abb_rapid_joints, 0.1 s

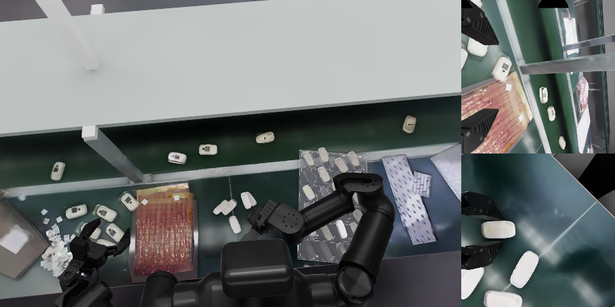R joints 108 -139 -68 -145 21 64 74, 229 -70 11, 0 0 -100, 68 73 0, 40. L joints 35 9 62 -135 7 37 -73, 271 448 127, 77 -30 -56, -37 -93 -3, 108. Camera 77 42 1265, 35 -2 -94, -9 -100 -1
T_ROB_R: MoveAbsJ [107.8,-139.5,-68.5,-145.4,20.6,64.1,73.9], vmax, fine, tool0;
T_ROB_R: g_MoveTo 40.1;
T_ROB_L: MoveAbsJ [34.9,8.6,62.1,-135.2,6.7,36.8,-73.3], vmax, fine, tool0;
T_ROB_L: g_MoveTo 107.8;

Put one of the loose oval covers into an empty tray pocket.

T_ROB_R: MoveAbsJ [107.7,-139.8,-67.8,-145.5,21.1,64.7,73.9], vmax, fine, tool0;
T_ROB_R: g_MoveTo 21.6;
